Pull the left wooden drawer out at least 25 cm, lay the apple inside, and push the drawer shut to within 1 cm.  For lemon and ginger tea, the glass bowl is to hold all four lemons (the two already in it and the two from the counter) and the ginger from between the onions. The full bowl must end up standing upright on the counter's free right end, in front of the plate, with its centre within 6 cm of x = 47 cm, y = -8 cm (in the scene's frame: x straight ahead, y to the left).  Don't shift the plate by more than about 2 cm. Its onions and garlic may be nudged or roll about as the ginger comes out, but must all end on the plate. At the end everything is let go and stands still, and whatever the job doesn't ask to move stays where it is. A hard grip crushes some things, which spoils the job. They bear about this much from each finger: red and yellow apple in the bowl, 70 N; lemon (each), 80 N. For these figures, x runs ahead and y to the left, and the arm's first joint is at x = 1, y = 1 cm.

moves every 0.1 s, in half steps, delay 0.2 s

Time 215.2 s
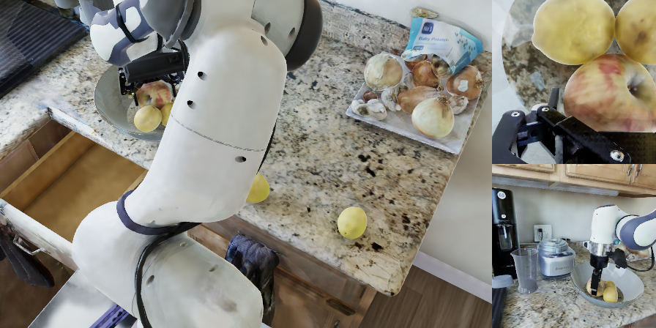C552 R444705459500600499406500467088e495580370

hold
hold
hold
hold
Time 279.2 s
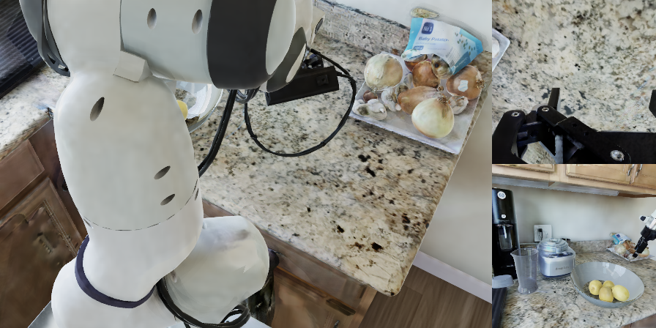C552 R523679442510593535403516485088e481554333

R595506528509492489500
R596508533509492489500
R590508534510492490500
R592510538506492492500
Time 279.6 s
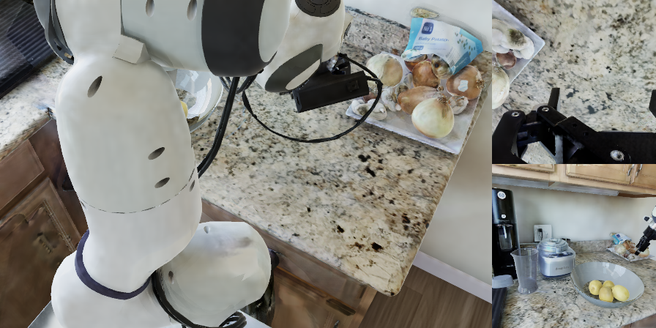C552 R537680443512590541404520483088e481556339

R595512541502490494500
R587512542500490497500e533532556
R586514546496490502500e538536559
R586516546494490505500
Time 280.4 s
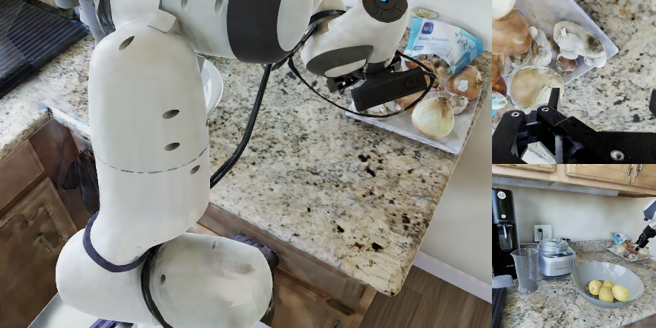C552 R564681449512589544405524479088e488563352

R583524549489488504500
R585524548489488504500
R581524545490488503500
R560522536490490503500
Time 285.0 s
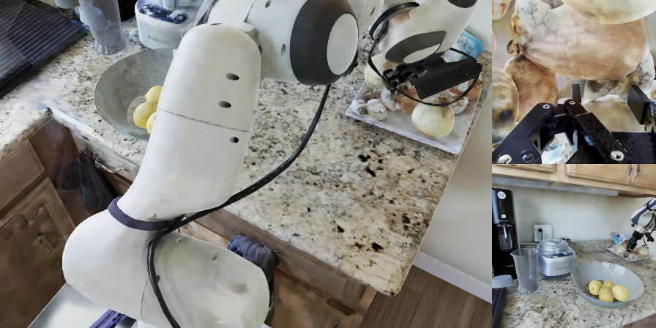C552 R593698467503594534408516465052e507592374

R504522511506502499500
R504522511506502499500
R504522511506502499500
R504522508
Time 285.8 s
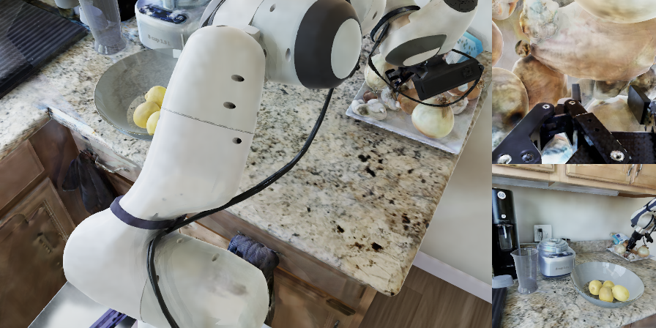C552 R595699468504593537407517467052e508593374

R490506500
R491504498
R490504497
R490502497
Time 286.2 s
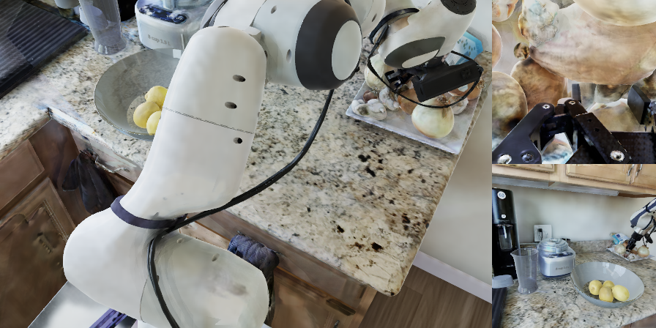C552 R595700468505593537407518467052e509594375

R491502498
R492500497
R495496496
R495496496
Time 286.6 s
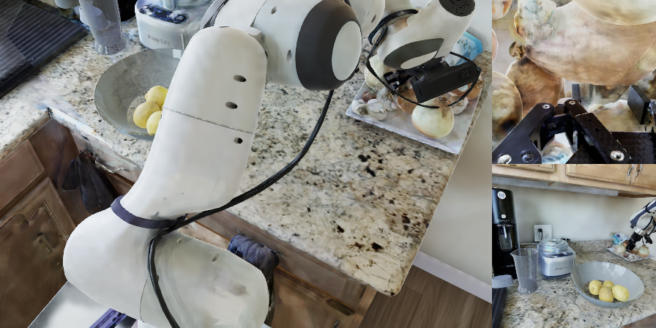C552 R595701469504593537408518466052e509594375

R496496495
R496496495
R496496495
R496496495
R496496495
R496496495
R496496495
R495496496
R497498498
hold
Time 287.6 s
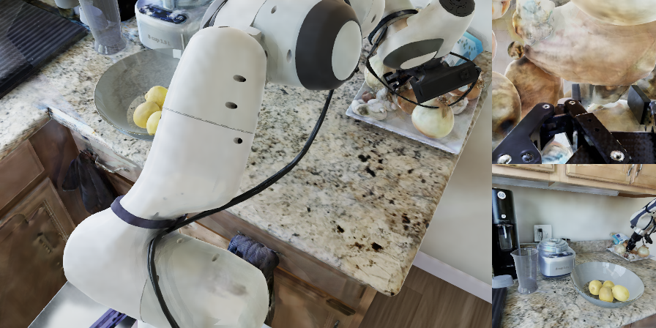C552 R594701468504593537408517466052e509594375

hold
hold
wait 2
R502498501500500500460
R502498501500500500460
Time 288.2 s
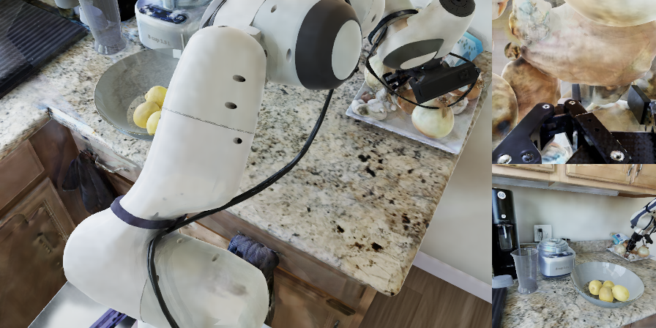C552 R594701468503593537408517466052e509593374

R502498501500500500460
R500504500500500500460
R500504503500500500460
R500504503500500500460
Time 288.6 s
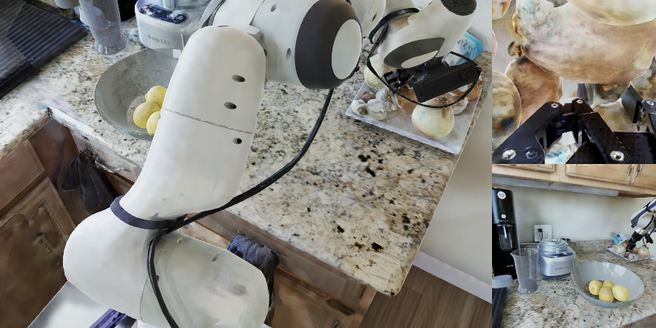C552 R594700468503593537407517466041e508593374

R500504503
R500504503
R500504503
R500504503
R500492503
R500482503
R499470502
R499458502
R498444499505508496490
R498430499512516494462
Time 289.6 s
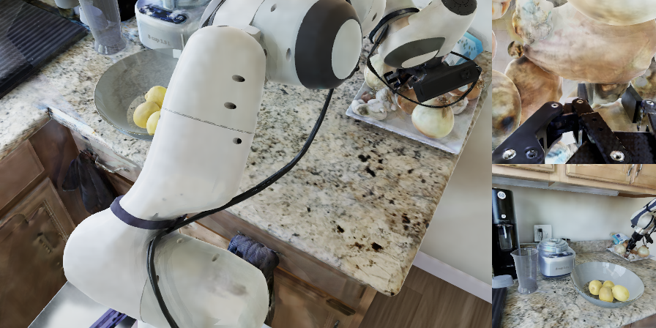C552 R594699468503593537407517466039e508593374

R491414493520528490463
R486400489527538488463
R462400478521538489464
R440406466513534493490
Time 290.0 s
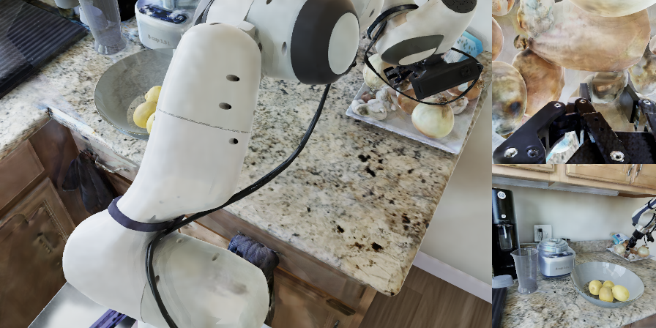C552 R594694468506591541406519472036e506588372

R433416463506528495490
R427422461504526495490
R425426457502526497490
R432432460504524495490
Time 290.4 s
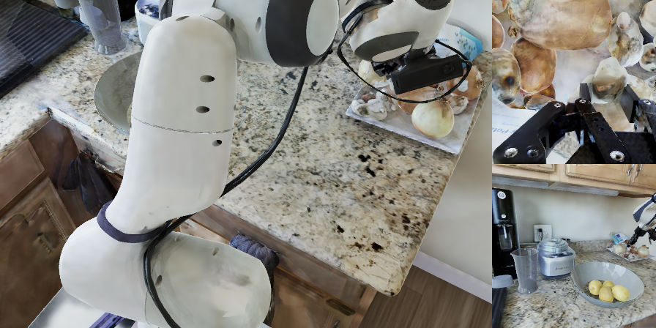C552 R586685465515588545404523485036e497578368

R427436461501522496490
R425438463501520496490
R434440467501518496490
R431442472500514497490
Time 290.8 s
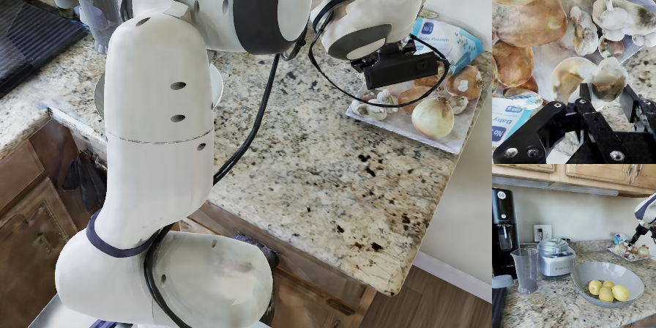C552 R573680460518589542403523493036e489570362

R430446473497508498490
R436450478497506498490
R432454483498504499490
R427458487497502500490e492464435
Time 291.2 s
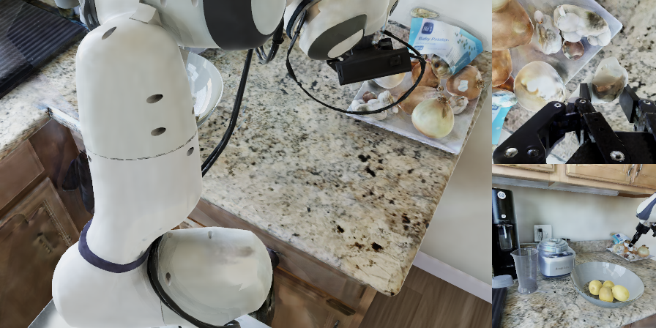C552 R560677456519591537403522494036e482564356

R432460490496502502490e496468439
R429460491498502503490
R425458493496502505490
R429458493498502503490
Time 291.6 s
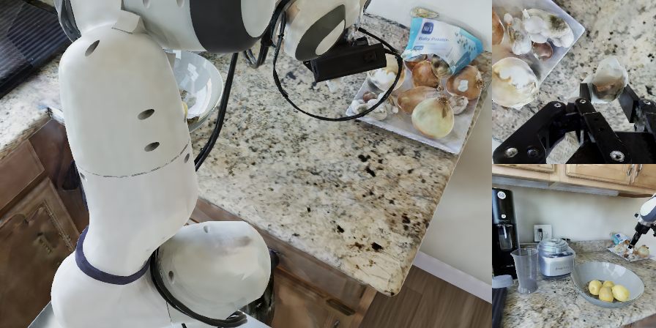C552 R547677454517593532403521491036e479561349

R426458494496502505490
R425458495496502505490
R432460496498502503490
R431460497498502503490
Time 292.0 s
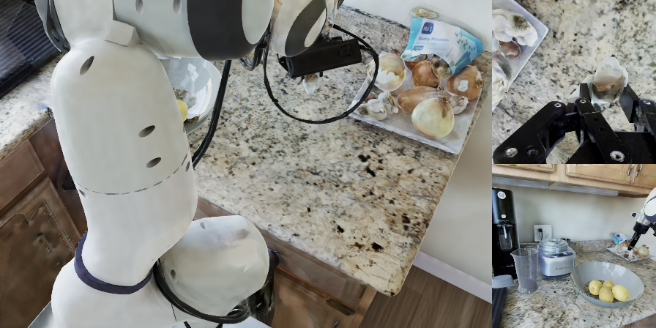C552 R533676452514595526403518487036e478558344

R428460498498502503490
R434462500498502503490
R432462500498502503490
R428462502496502505490
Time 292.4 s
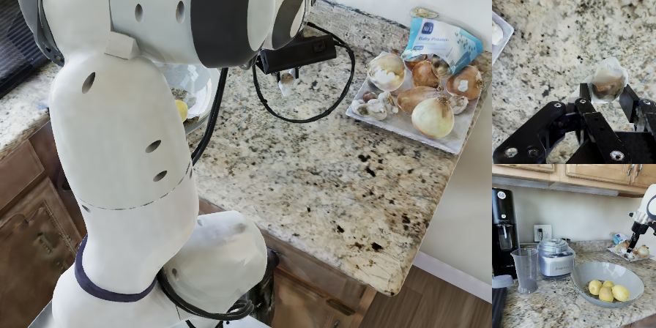C552 R518675449511597520403514482036e478556339

R432462503498502503490
R428462505498502503490
R428462505498502503490
R432462506498504503490
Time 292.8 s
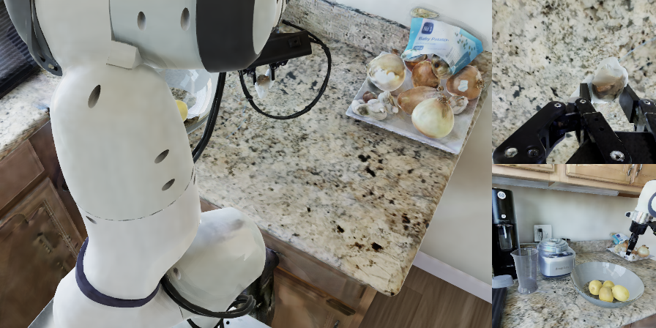C552 R505675447507599514403510478036e477555336

R430462506498504503490
R428462508496502502490
R434462510496502502490
R432462513496502502490
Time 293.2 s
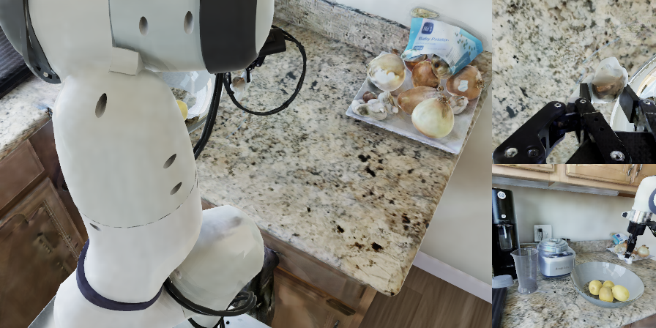C552 R493675445504599509403506476036e476554334

R434462517497504500490
R437462519499506502490
R452464523502506501490
R453468522502506501490
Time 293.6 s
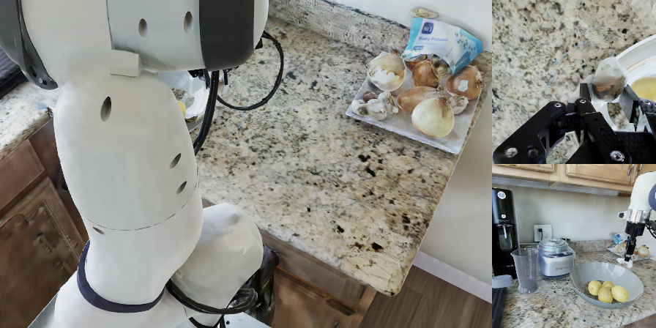C552 R480674442502600503404503472036e475554334

R458470521500506503490
R464470523500508503490
R474468528503510502490
R481470531504510501490
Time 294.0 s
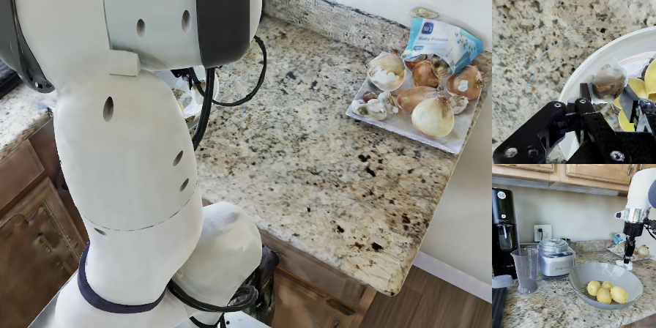C552 R472673441501600500405501469036e474554334

R486472532504510501490
R487472530504510501490
R487472533504510501490
R487472533503510500490
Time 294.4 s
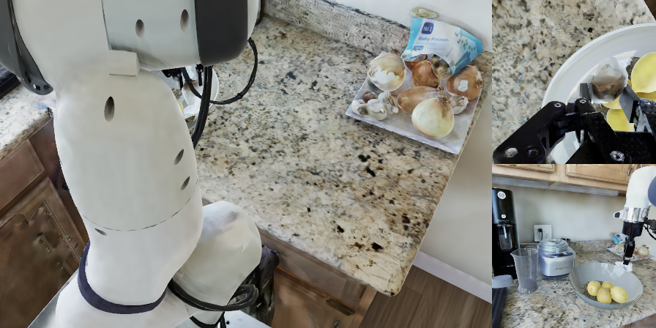C552 R469673440500600498405500469036e473554334

R492472534504510498490
R496474535506510499490
R502476537507510498490
R505476536507510498490
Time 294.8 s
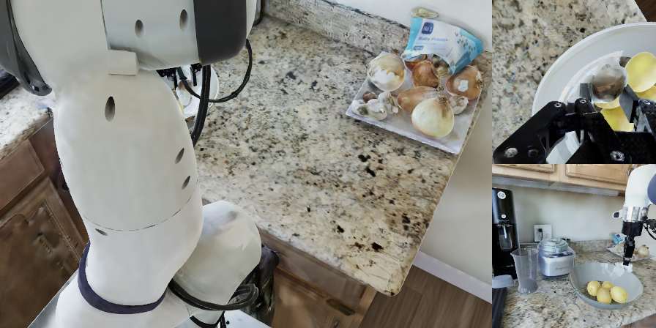C552 R466672439499600497405498469036e473554334

R507476536507510498490
R507476536507510498490
R508480532506508499490
R507488523504506498490
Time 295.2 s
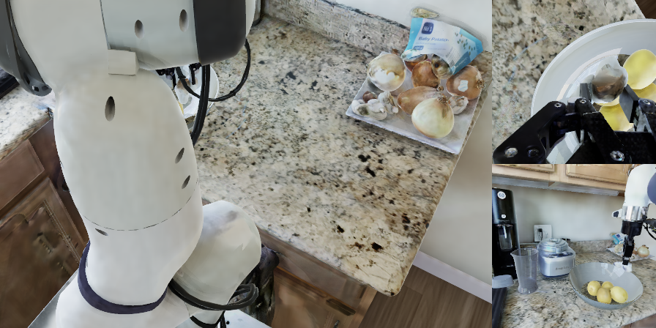C552 R466671441499600498405499470036e473554334

R506496512
R505500504
hold
hold
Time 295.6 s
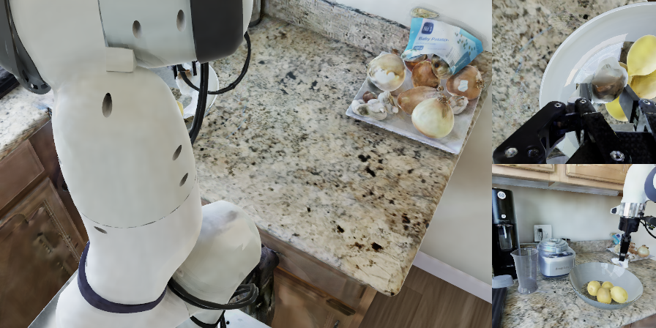C552 R466669444500600500404500473036e472554334

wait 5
R497520498
R493542499
R489562501
R486576505
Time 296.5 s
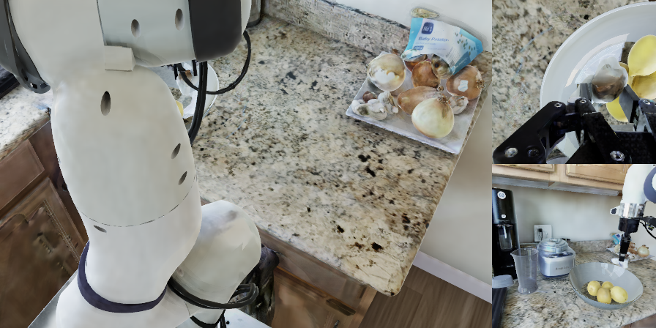C552 R467670444500600500404500473036e472555335

R487580510
R490572510
R491562511
R493542509505496504490
